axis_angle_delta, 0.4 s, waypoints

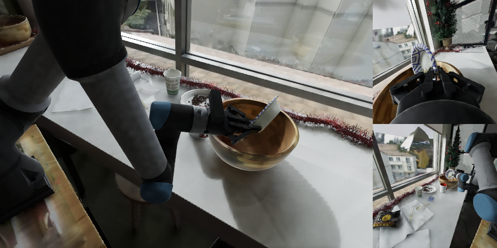R 583 -366 191, 77 -60 -21, -64 -74 -22, 11. Camera 137 -539 587, 52 53 -67, 73 -68 2

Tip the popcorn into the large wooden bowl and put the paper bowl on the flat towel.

position: 0.1 -0.1 0.8; rotation: -0.83 0.53 0.19 23.3; gripper: 1.1
